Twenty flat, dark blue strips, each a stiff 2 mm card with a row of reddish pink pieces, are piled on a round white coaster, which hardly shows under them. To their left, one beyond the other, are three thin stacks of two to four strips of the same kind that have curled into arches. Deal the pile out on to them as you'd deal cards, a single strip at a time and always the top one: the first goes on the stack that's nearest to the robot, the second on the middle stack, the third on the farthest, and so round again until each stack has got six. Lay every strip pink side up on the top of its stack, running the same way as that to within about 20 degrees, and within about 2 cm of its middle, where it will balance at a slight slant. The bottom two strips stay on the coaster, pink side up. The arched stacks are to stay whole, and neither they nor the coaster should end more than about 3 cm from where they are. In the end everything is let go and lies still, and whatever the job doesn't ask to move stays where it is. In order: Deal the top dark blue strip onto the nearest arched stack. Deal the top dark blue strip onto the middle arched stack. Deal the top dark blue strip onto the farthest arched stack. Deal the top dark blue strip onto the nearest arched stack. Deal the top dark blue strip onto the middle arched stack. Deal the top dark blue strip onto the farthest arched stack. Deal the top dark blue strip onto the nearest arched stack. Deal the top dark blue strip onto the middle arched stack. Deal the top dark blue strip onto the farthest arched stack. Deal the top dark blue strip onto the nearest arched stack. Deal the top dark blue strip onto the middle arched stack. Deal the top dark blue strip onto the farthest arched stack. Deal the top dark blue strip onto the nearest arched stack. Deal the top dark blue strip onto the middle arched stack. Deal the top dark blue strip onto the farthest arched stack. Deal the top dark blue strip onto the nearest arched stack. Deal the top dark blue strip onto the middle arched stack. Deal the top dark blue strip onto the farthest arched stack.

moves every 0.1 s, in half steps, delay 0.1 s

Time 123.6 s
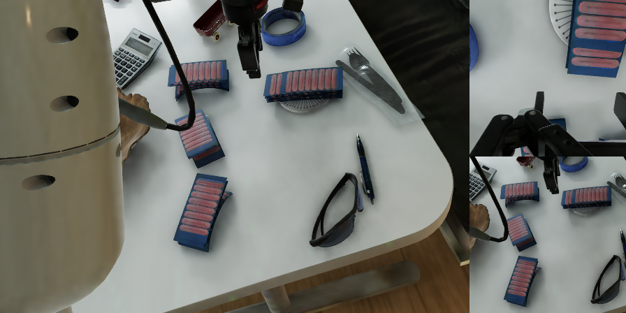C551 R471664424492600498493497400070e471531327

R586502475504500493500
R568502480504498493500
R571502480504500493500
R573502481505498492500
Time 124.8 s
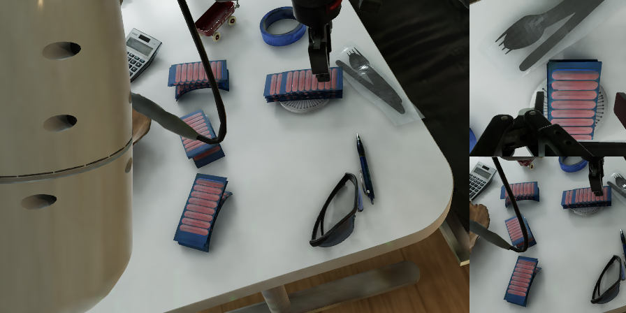C551 R501665415498600498487498401070e478530323

R518534502505494496500
R511538505505494496500
R508538505504494498500
R508536505504496498500
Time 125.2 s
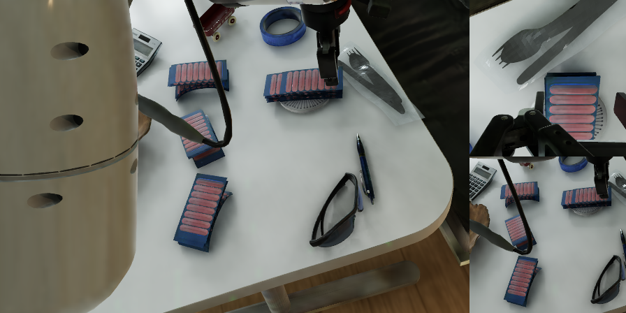C551 R504667414499600498486498401070e479531324

R510536507504496498500
R512532508505496496500
R511528509505494496500
R510522511505494496500
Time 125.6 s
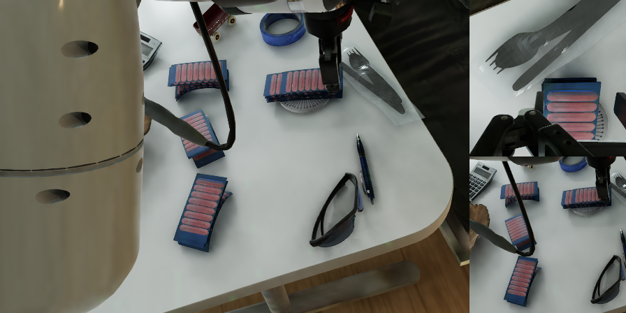C551 R504670414499600498486498401070e480533325

R507518512504494498500
R507516512504496498500
R507514512504496498500
R505514511504496498500
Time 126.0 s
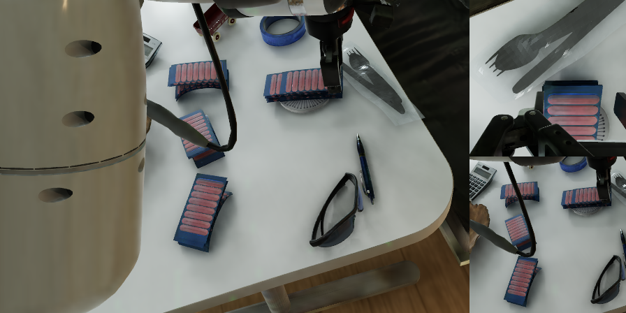C551 R505671414499600498487498401070e480533325

R504510508
R503506507
R501502506
R501498506
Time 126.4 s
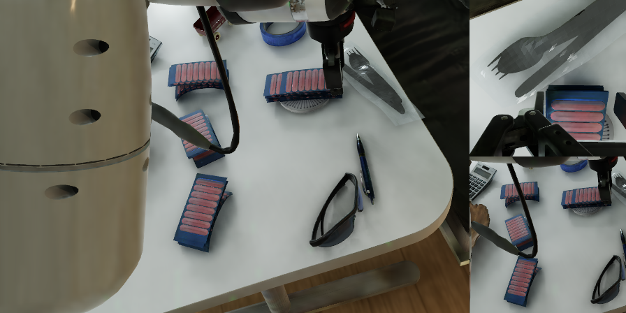C551 R505673414500600500488500401070e481534326

R501498503
hold
hold
hold
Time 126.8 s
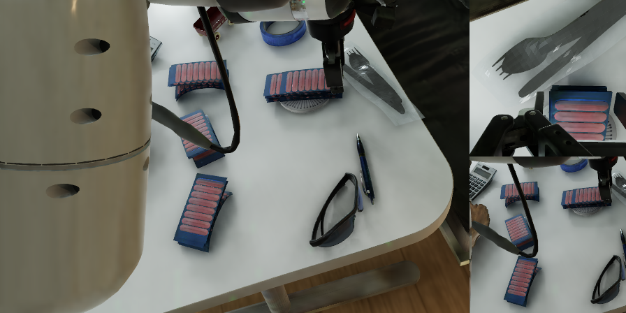C551 R505673415500600500489500401070e481535326

hold
R499500497500500500493
R499500497500500500493
R498500499500500500477
R498500499500500500483
R498500499500500500485
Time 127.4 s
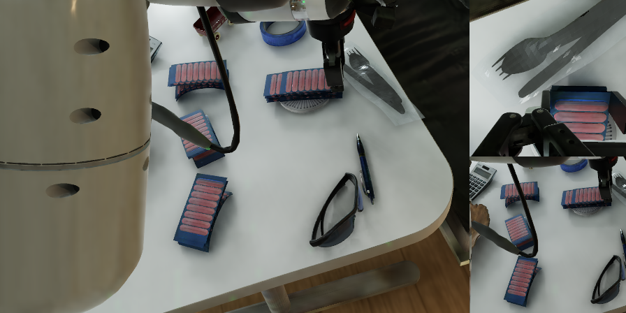C551 R505673415500600500489500401058e481535326

R499500497500500500489
R499492497500500500489
R498486499500500500489
R499474497
R499464497
R499460497
R496462495
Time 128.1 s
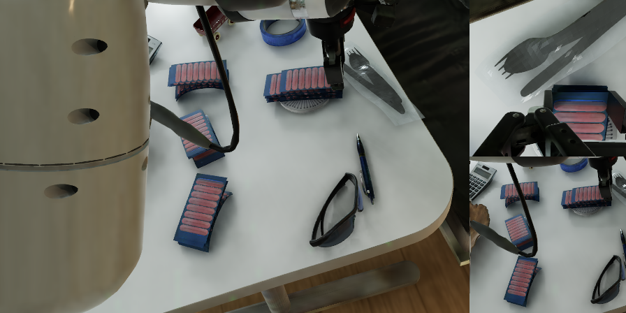C551 R506672416501600501489501401056e480534325

R494470491
R493478488
R492482487
R492484487
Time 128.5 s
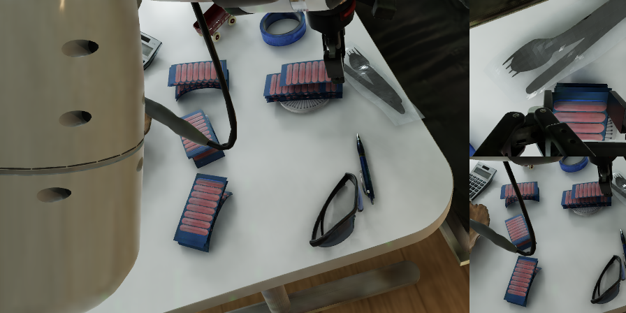C551 R506669416501600501489501401056e480533325

R492486490
R492490490
R493494493
R494498494
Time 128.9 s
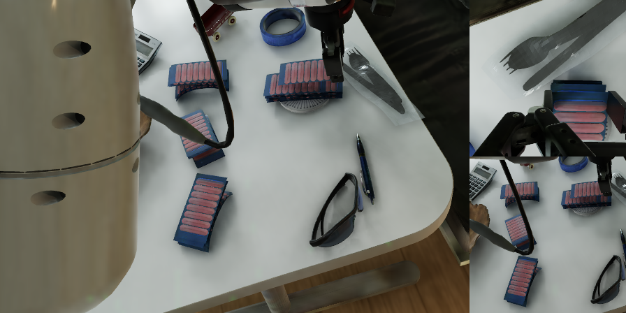C551 R506667415501600500489500401056e479532324

hold
hold
hold
hold
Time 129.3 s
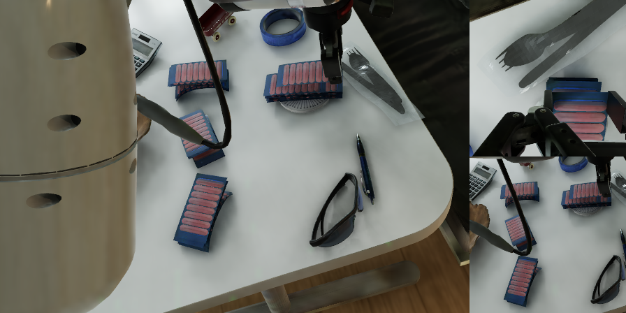C551 R505667415501600500489500401056e479531324

hold
R499502504
R499502504
hold
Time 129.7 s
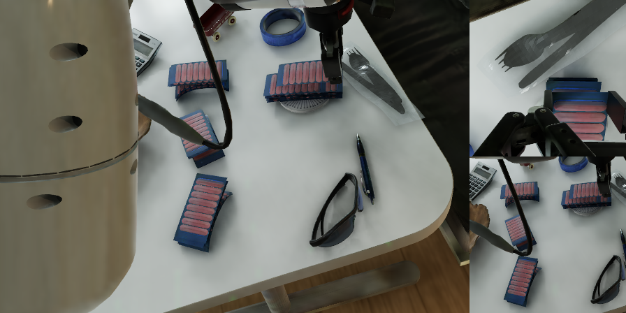C551 R505667415500600500489500401056e479531323

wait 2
R488496492500492500490
R476490482501484498490
R456482464502472497490
R441474447503460495490
R454476450503468495490
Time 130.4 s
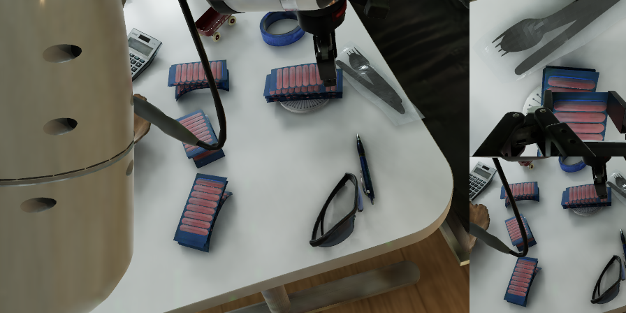C551 R501667413499600500497500400056e478529322

R452476442503464492490
R451480437504458491490
R463484447504466491490
R456488443504462491490
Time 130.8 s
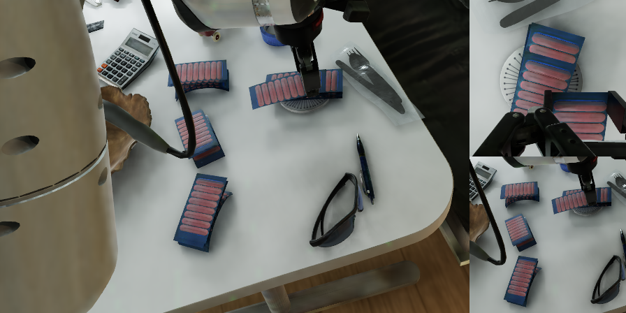C551 R492665406500600501516501401056e475523318

R451490439505458489490
R462490451504466491490
R454490446504462491490
R451490444505458492490
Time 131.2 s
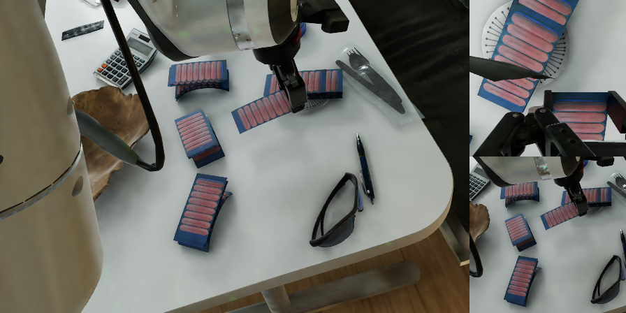C551 R484664399502600503533502406056e472519314

R460490455505466492490
R455490449505462492490
R450488445505458492490
R461488458505464492490
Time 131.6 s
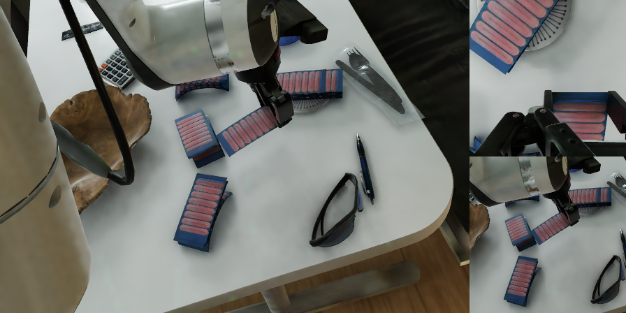C551 R476665392503600505550503413056e469515311

R455488452505462492490
R450486448505458492490
R460488459505466492490
R451488454505462492490
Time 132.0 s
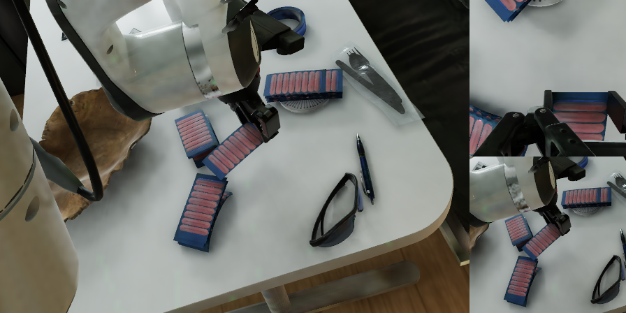C551 R469665385504600506565503424056e466513307

R445486452505458492490
R456488461507464493490
R449488457507462493490
R446488455507458493490
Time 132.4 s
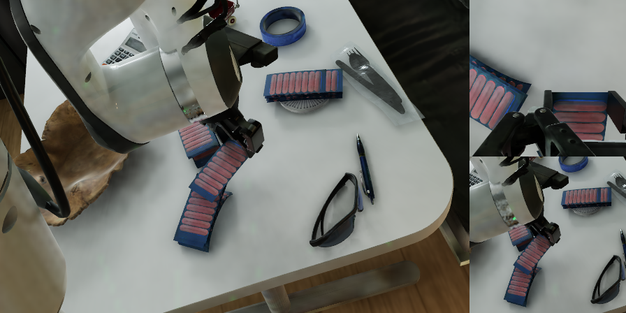C551 R461665378504600508578502438056e463510304

R455488463507466493490
R454492465506466494490
R459494471506468494490
R463496473506470494490
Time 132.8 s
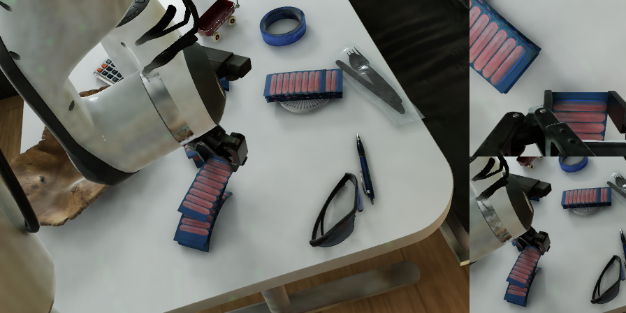C551 R453665372504599510588501452056e460509302

R469496477506474494490
R480494487506484494490
R487500494507492497490
R492504502507496497490
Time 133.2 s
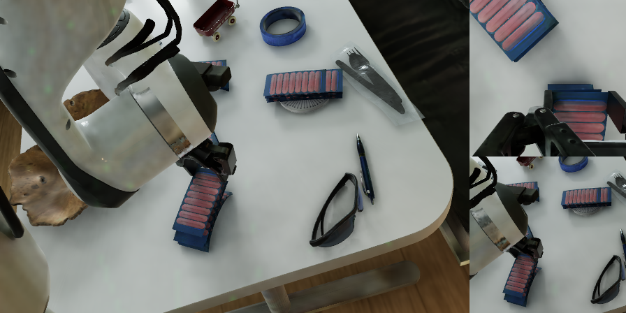C551 R449666368505599511593500464056e459508302

R493510503506496499490
R491514503
R488518504
R487520506503498502490
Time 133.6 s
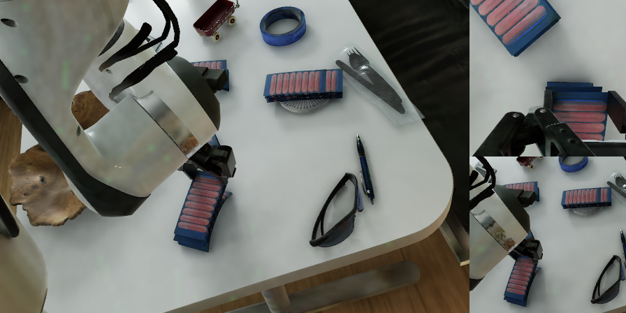C551 R449667367506599513594499467056e458508302

R489518510
R491514513
R495510516
R495508518
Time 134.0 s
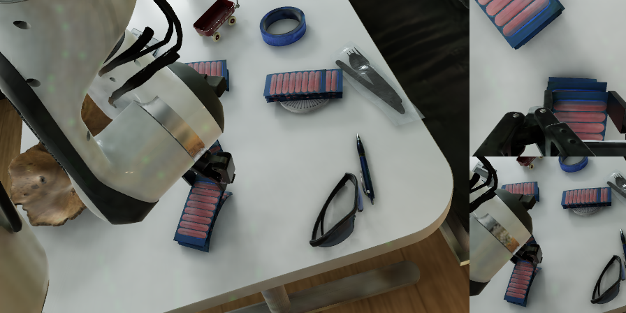C551 R448669365505599513595499468056e458509304

R495506518
R493506517
R495506516503502499514
R496504509500502500514
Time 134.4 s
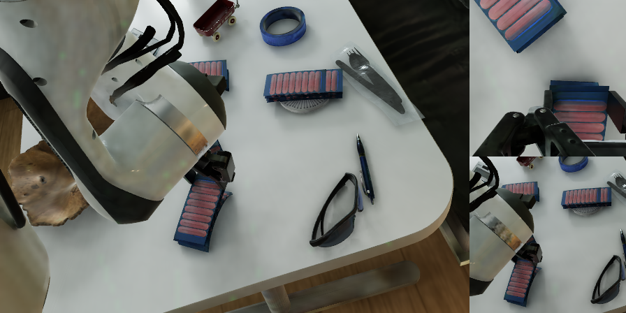C551 R448669366505599514595500467056e458510305

R497502505500500500514
R499500502500500500505
hold
hold
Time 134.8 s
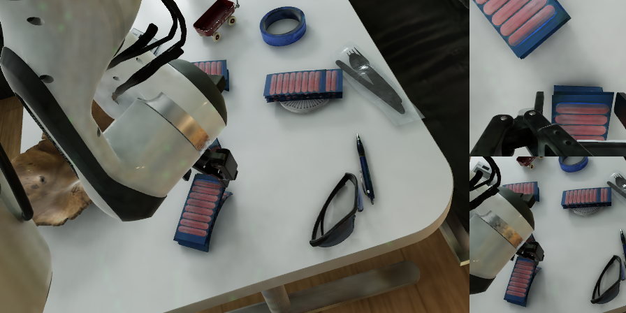C551 R447670368505599514594500467070e458510306

hold
R502484501500502500500
R503470502500506500500
R515466524499520502500
R533462541497534501500
R547470552494544501500
R550478562494548501500
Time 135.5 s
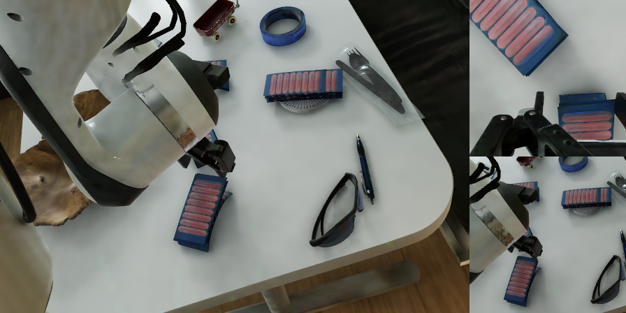C551 R448666373504599514589502455070e459510305

R549488563493550503500
R544496565492552504500
R538504566493554507500
R534508568492556509500
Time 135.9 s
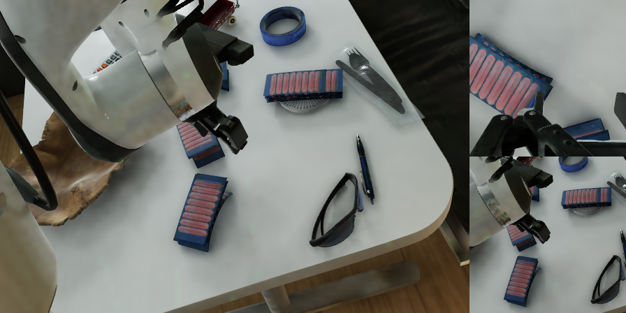C551 R456663383507599512575503434070e460510305

R533510570492556509500
R535510571492556509500
R537510572492556509500
R539510571492556509500
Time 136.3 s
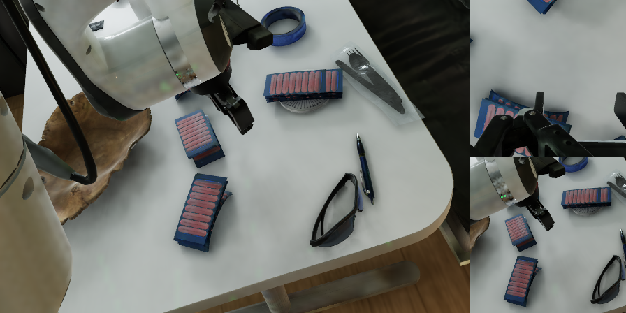C551 R461663394507599509554504416070e463514311

R539510571491556511500
R537510572491558511500
R534514572491558511500
R532516571492556509500
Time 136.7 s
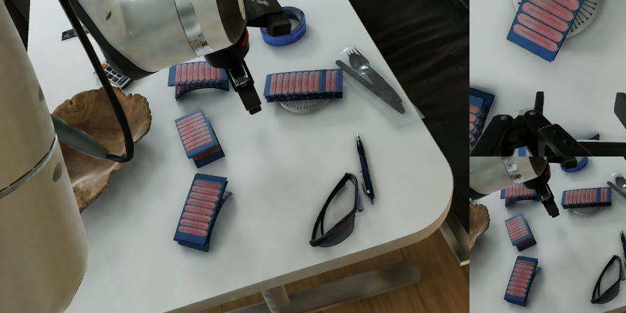C551 R467663404505600505528504404070e466519316

R519516551493540507500
R514522545493536507500
R511526538493534507500
R510526535493534507500
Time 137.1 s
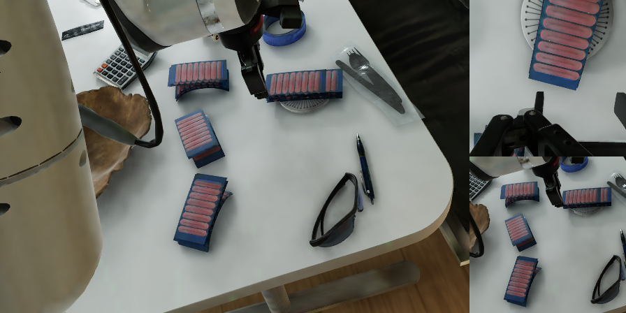C551 R472665413504600504506503400070e468524321

R507522526493526507500
R502524518493518507500
R498526511494512506500
R497526505494510506500
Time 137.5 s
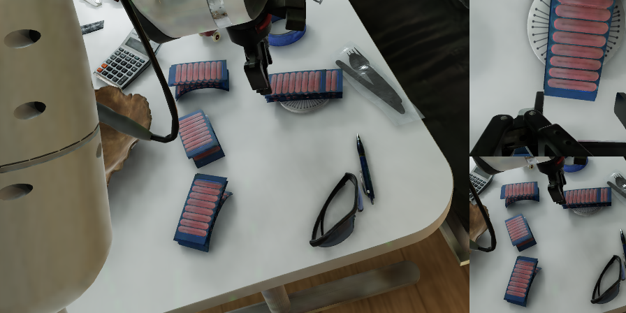C551 R474668417502600502495502400070e469528325

R496524502495508504500
R496522502495508504500
R498520503497508505500
R498520503497508505500
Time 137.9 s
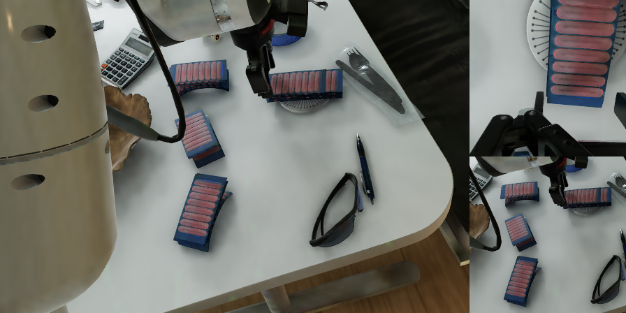C551 R474671418502600501491501400070e469530327

R496516502497506505500
R496510502498504503500
R494506501
R494502501
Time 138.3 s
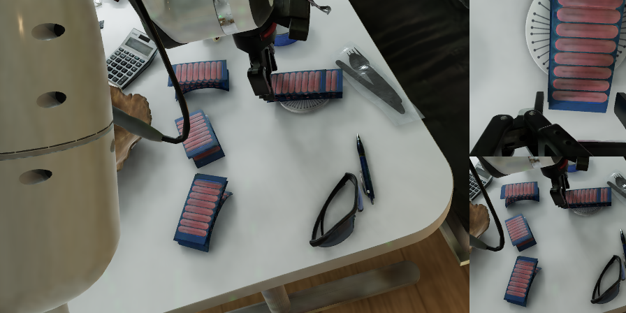C551 R475673418502600501490501401070e469532328

R494502501
R496502499
R496502499
R497502498
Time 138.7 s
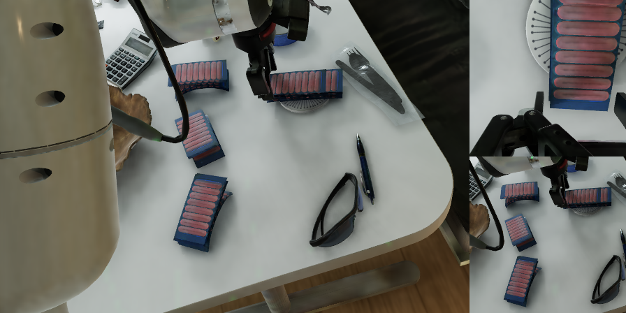C551 R474673418501600501488501401070e469532328

hold
hold
hold
hold
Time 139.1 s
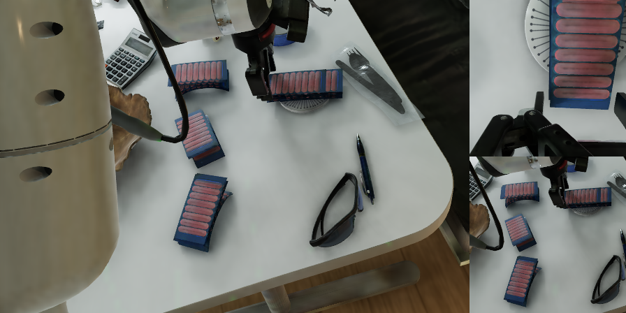C551 R474674418500600501488501401070e469532328

hold
hold
hold
R500500500499500502493
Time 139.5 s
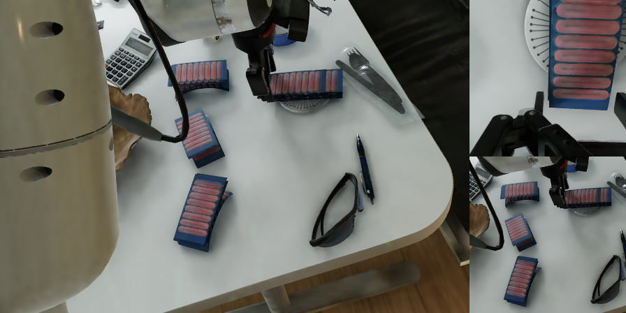C551 R474674418500600500488500401070e469532328

R500500500499500502493
R500500500500500500477
R500500500500500500482
R500500500500500500485
